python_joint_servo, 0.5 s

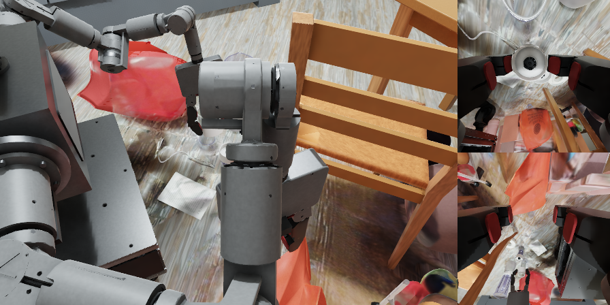R joints 4 51 42 -98 -79 -134 -25, 387 -410 481, 2 0 -100, -100 2 -2, 106. L joints -132 -82 126 -76 -41 94 -115, 538 260 190, 8 -28 -96, 97 -21 14, 57. Camera 190 -667 1179, 27 60 -76, 91 -41 0
right.servo_j([0.076, 0.883, 0.740, -1.709, -1.382, -2.333, -0.442])
right.gripper.move(0.106)
left.servo_j([-2.305, -1.426, 2.193, -1.325, -0.717, 1.641, -2.006])
left.gripper.move(0.057)

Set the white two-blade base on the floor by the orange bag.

left.servo_j([-2.316, -1.342, 2.052, -1.435, -0.842, 1.710, -1.958])
left.gripper.move(0.046)
